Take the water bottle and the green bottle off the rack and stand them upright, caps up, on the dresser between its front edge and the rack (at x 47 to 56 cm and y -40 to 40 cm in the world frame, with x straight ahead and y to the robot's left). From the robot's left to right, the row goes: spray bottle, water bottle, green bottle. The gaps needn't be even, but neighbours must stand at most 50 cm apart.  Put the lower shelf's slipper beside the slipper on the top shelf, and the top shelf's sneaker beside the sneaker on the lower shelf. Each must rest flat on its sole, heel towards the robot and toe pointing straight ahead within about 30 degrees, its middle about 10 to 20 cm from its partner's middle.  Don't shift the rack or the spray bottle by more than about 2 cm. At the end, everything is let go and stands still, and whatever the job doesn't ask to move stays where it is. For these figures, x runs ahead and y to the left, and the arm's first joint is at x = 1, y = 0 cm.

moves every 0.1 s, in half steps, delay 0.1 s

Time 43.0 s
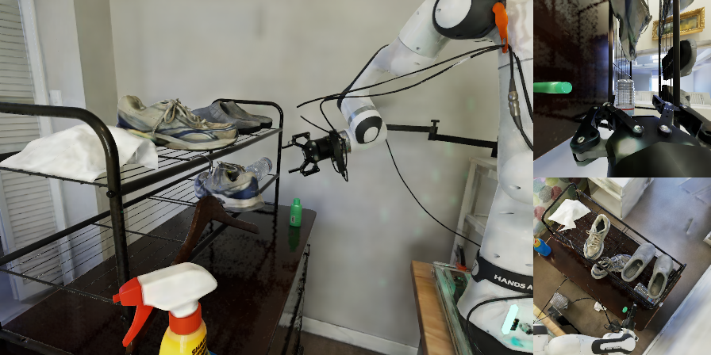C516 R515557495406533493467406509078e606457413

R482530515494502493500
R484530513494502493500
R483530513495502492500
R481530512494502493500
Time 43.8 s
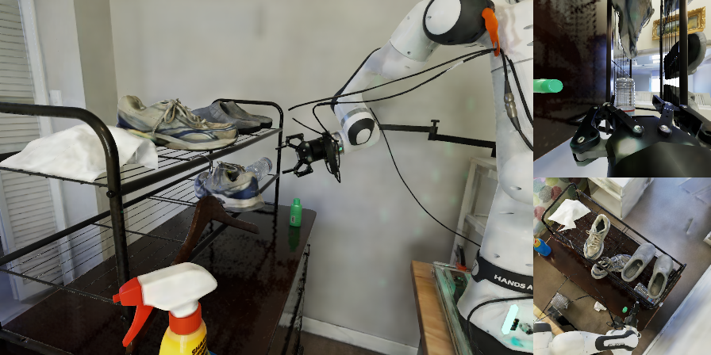C516 R511558497406532493467406509078e603459416

R495526507495504492500
R497526508495504492500
R497526508495504492500
R497524508495504492500
R498518506496502494500
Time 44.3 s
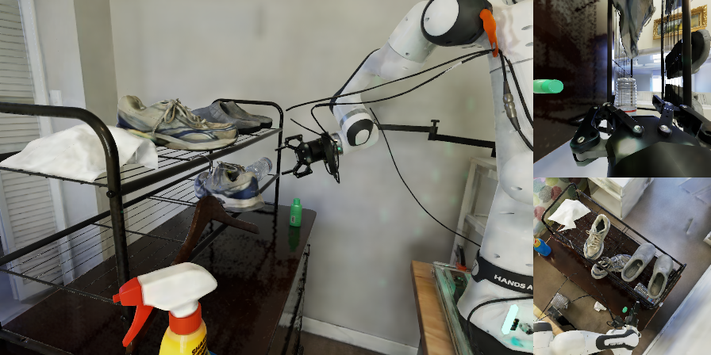C516 R510559497406533493466406510078e602459416

R500510506
R502504505
R505500504
R504498501
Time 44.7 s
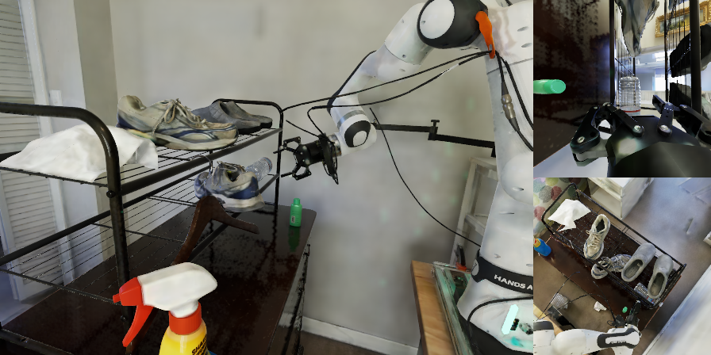C516 R509562498407535493464407512078e601460417

R503498497
R501498496
R501498496
R501498496
R501498496
R501498496
R501498496
R501498496
R501498496
R501498496
R501498496
R501498496
R501498496
R485498501
R466498507
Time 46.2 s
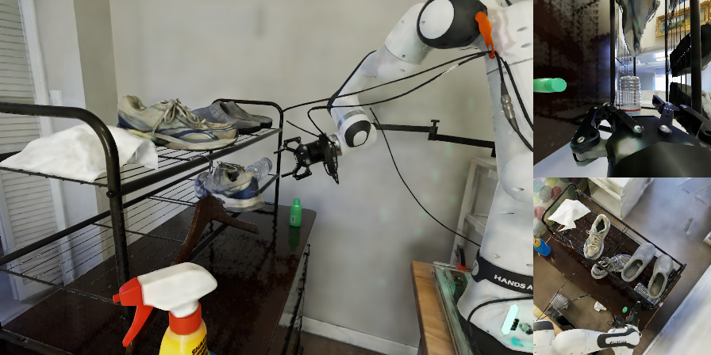C516 R510562498407535493464407511078e601460417

R449500511500502500500
R436504519
R434516523499506496500
R437526528497506490500
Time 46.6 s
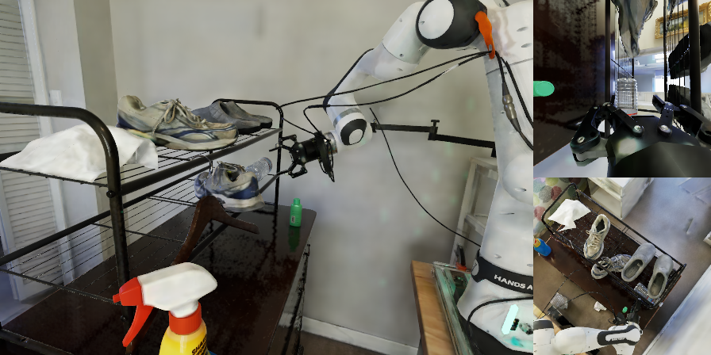C516 R505560497407535492464407511078e599461417

R445536529495506485500
R451538529494506483500
R463538525493504478500
R468538523494502476500
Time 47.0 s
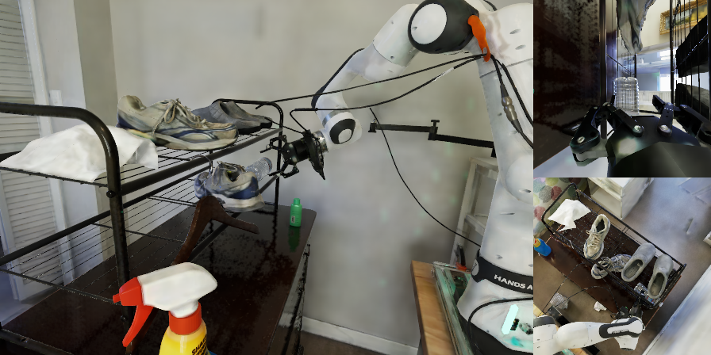C516 R498562499409541493458410514078e595463417

R473534520492502476500
R476532519492502476500
R479532518493504474500
R480532518494504475500
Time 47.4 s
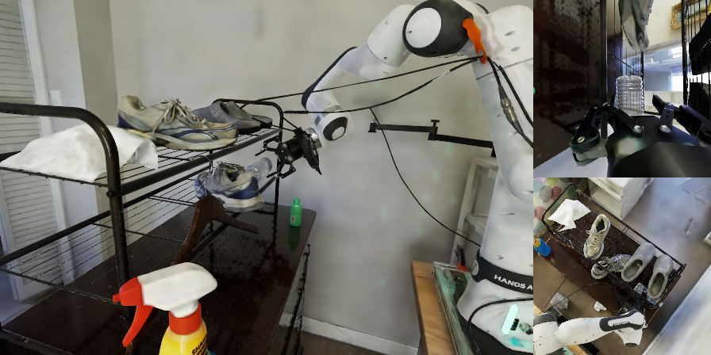C516 R495565500414551490448416517078e592465418

R481530517494504475500
R481530517494502476500
R483530517494502476500
R485530518493502478500
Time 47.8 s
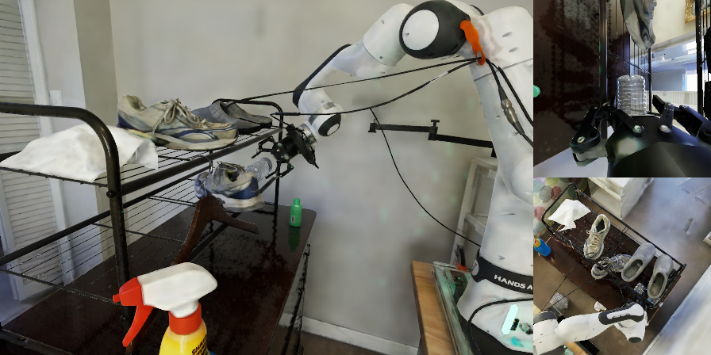C516 R494567500421560489439423520078e590466417

R488526517495504483500
R490524516497504490500
R491520514500502494500
R493518512
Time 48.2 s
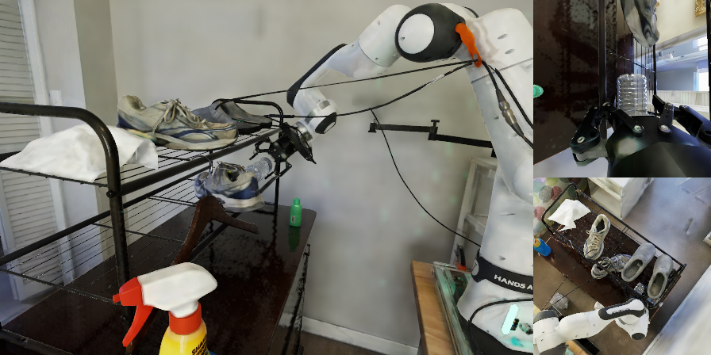C516 R493568501425565487434428522078e588467417

R493518512
R494516511
R495516509
R495512507
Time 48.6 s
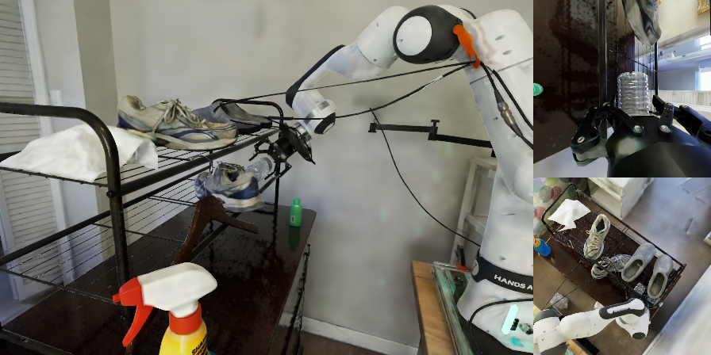C516 R492570502426566488433429522078e588468418

R497506503
hold
hold
R502496501
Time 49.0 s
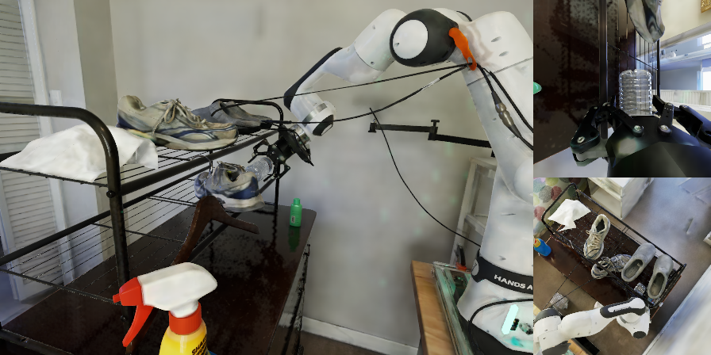C516 R492571503427567488432430522078e587469419

R503496499
R501496498
R501498496
R501498496
R501498496
R501498496
R501498496
R501498496
R501498496
R501498496
R501498496
R501498496
R501498496
R504498495
R506500496
R508502495499500502490
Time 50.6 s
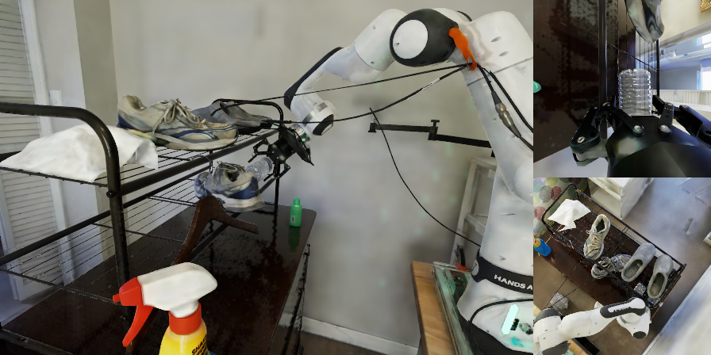C516 R492571503427567488432430522078e587469418

R511502493499500502490
R508502495499500502489
R508502496
R507504498499500502460
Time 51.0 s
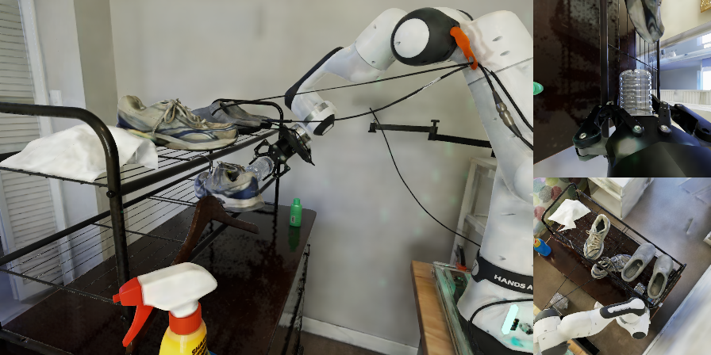C516 R492571502427567488432430522065e587468418

R507506498500500500460
R507506498500500500460
R507506498500500500460
R507506498500500500460
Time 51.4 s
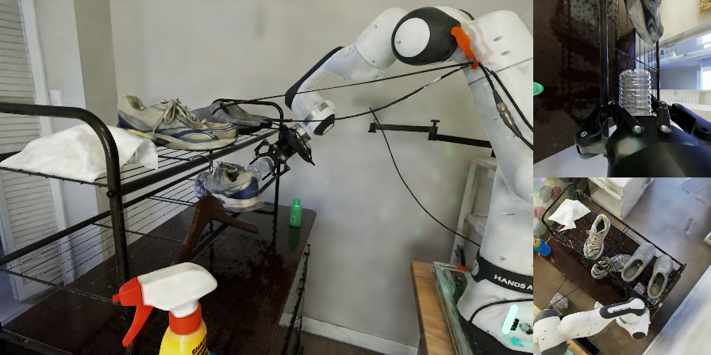C516 R493571502427567488432430522062e587468418

R507506498
R504506499
R504506499
R504506499
R504506499
R506500489504498508490
R505492481506498513490
R505486470506496517490
R503482463506494519490
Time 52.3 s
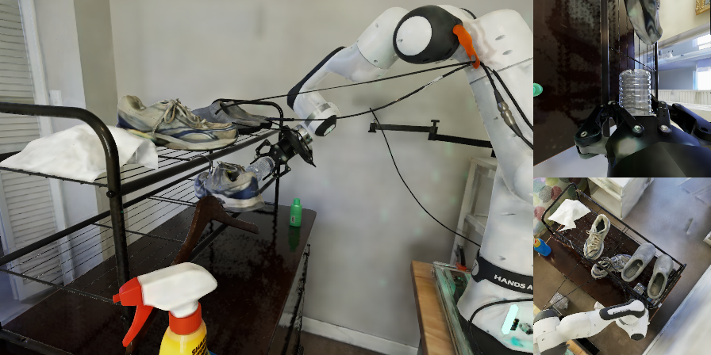C516 R493570501424564489435427522062e588467418

R501478456508492524490
R501472451509490529490
R498468446509488533490
R498464446509488535490
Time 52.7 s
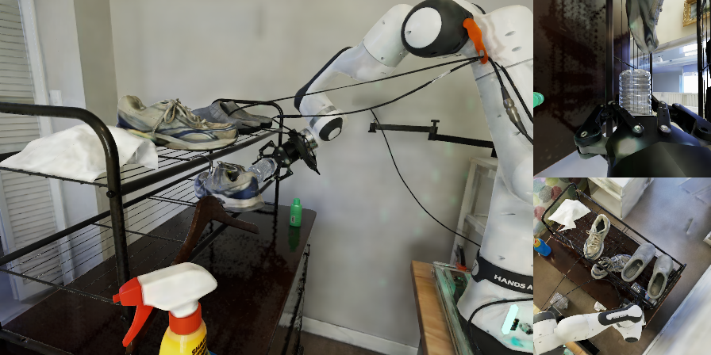C516 R494569496418556489443420517062e591464416

R499464444510486538490
R501464445510486538490
R517466442507486532490
R533466440507486528490
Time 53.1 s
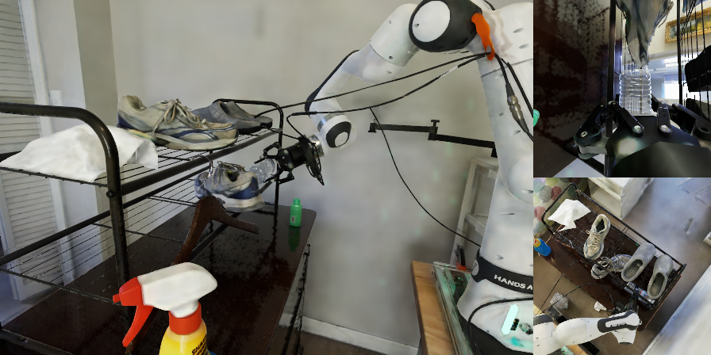C516 R495566488410542486457410511062e595462416

R551468436504486523490
R561468433503486520490
R568462437503486516490
R572456443502484511490
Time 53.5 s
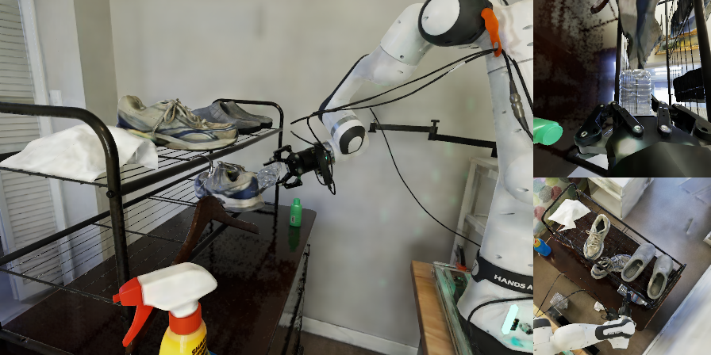C516 R503566478408533480465406507062e600459414

R566454454504484508490
R569452457504484508490
R571452458504482506490
R578454456502480505490
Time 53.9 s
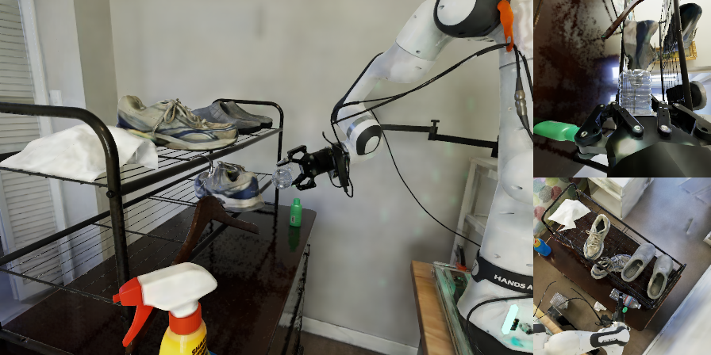C516 R513563469408530474468405504062e606456411

R560458469503484503490
R556460463510482508490
R554464452515478512490
R551468448517476512490
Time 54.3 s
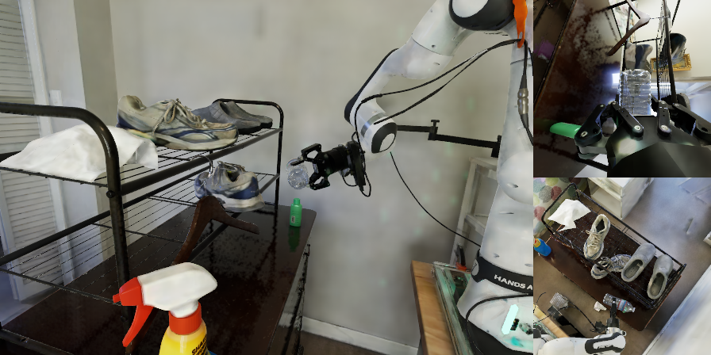C516 R523561462410529467469405499062e612453408

R534476447526476516490
R517480449535474521490
R500484447540472525490
R490490445544472527490
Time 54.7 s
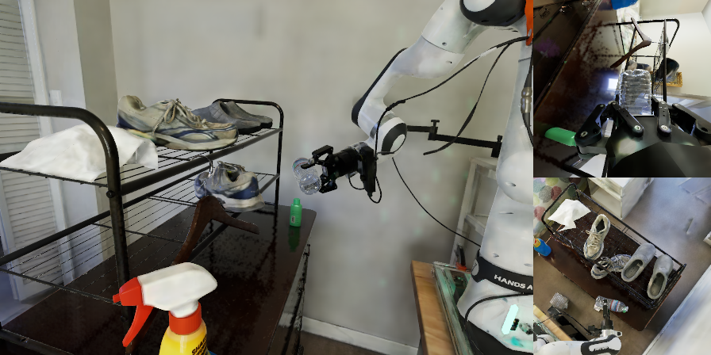C516 R528560453412527460478404484062e615452406

R484494445544472527490
R480494444545470527490
R479494446545470527490
R479492448545472527490
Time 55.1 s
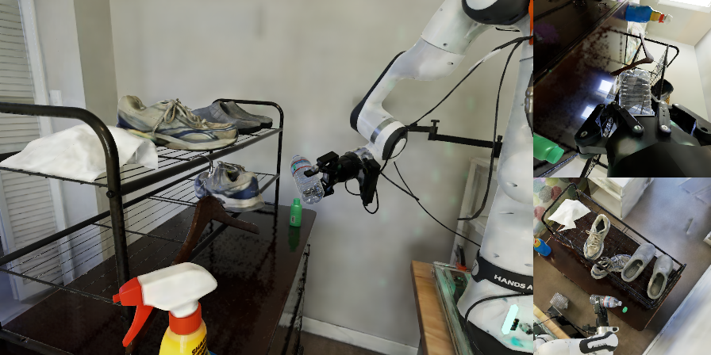C516 R528562442415525454494408462062e615452405

R479494448545472527490
R479492448545472527490
R478494449545472527490
R478494449545472527490
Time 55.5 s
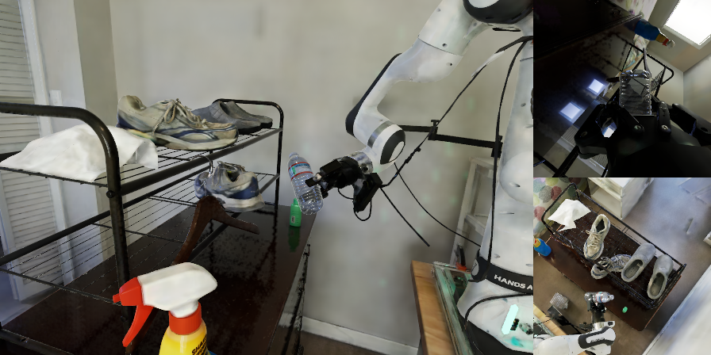C516 R526564432418524447512418444062e614451404

R477496451545472527490
R477498451547472528490
R477500451547474528490
R475500452548474526490
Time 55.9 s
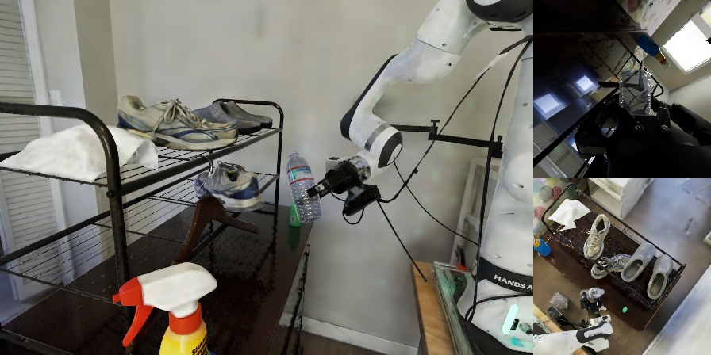C516 R524565422423524441532435431062e613451403

R475500452548474526490
R472498454550476527490
R472498454549476529490
R470496455549476529490
